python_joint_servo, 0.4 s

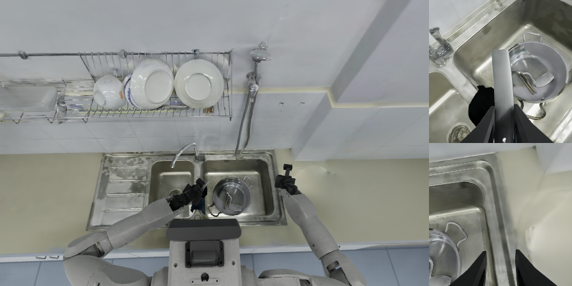R joints 7 -54 15 101 -74 -32 -33, 544 -438 178, 63 -11 -77, -17 -99 0, 27. L joints 24 48 -64 -115 50 34 -18, 470 28 213, 55 -50 -67, -71 -70 -5, 19. Camera 44 -11 1518, 48 -3 -88, -2 -100 2
right.servo_j([0.128, -0.935, 0.258, 1.764, -1.296, -0.558, -0.574])
right.gripper.move(0.027)
left.servo_j([0.415, 0.834, -1.118, -2.006, 0.879, 0.588, -0.307])
left.gripper.move(0.019)

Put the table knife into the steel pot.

right.servo_j([0.131, -0.933, 0.260, 1.765, -1.292, -0.553, -0.574])
right.gripper.move(0.028)
left.servo_j([0.462, 0.681, -1.175, -1.879, 0.850, 0.656, -0.311])
left.gripper.move(0.000)
